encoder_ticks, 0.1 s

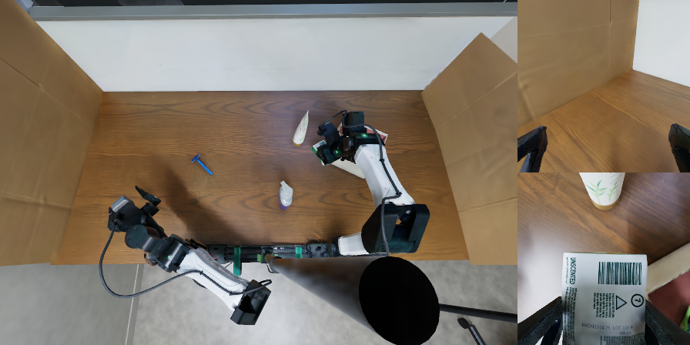R joints 0 93 72 -50 -11 -28, 367 -220 144, 32 19 -93, 51 -86 0, 53. L joints 58 17 13 -1 15 1, 167 447 237, 71 70 -9, 70 -71 0, 92. Camera 21 39 903, 33 -1 -95, -1 -100 0
2049,3110,2872,1483,1920,1727,53,2709,2238,2198,2034,2214,2064,92

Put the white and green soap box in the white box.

1921,3193,3004,1441,1888,1657,38,2709,2238,2198,2034,2214,2064,92
